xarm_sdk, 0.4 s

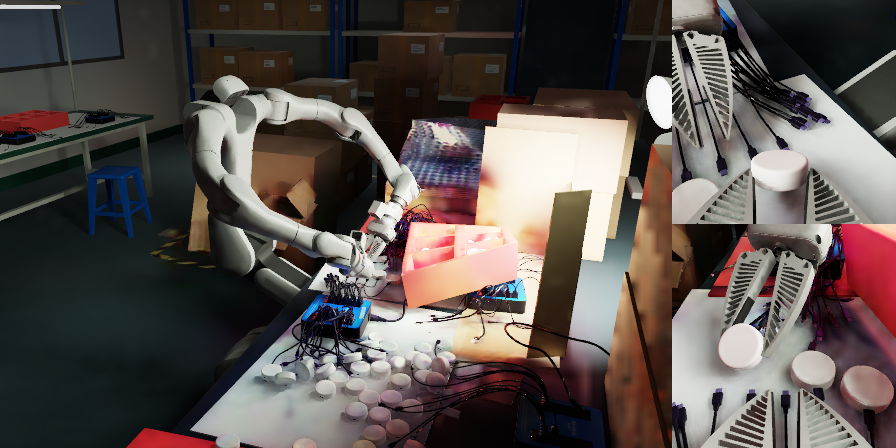R 449 11 32, -3 82 -57, 100 4 0, 20. L 405 95 33, -30 -71 -64, -92 39 -1, 43. Camera 952 -1672 845, -32 88 -34, 94 34 0
right.set_servo_cartesian([448.9, 11.5, 32.1, 179.9, -55.1, 92.2])
right.set_gripper_position(141)
left.set_servo_cartesian([404.5, 95.2, 33.4, -179.5, -50.2, -113.5])
left.set_gripper_position(308)

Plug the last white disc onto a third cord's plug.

right.set_servo_cartesian([449.0, 11.6, 32.1, 179.9, -55.2, 92.3])
left.set_servo_cartesian([403.1, 94.1, 24.0, -179.7, -50.5, -113.1])
left.set_gripper_position(0)
